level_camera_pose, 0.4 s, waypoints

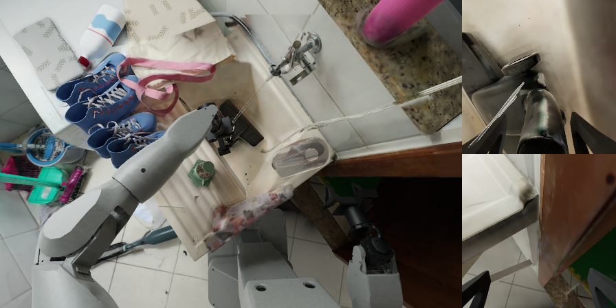R 402 660 -38, 0 62 78, 100 -2 1, 89. L 1 815 167, 22 97 -10, -94 18 -29, 58. Camera 933, 4 99 11, 100 -4 0
R601665240500562578600498501089 L500704292522597490406518471058

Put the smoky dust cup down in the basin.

L500700292519598490406516471062
